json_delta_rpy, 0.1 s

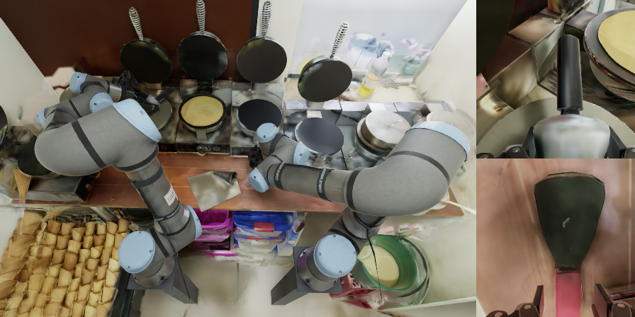R 360 -181 48, -5 -27 -96, 98 -18 0, 52. L 642 382 218, 42 -60 -68, -82 -57 1, 65. Camera -200 3 1018, 57 0 -82, 2 -100 2

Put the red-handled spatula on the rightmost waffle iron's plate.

{"right": {"position": {"x": -0.2, "y": -1.1, "z": -4.2}}, "left": {"position": {"x": 0.0, "y": 0.0, "z": -2.5}, "grip": 0.62}}
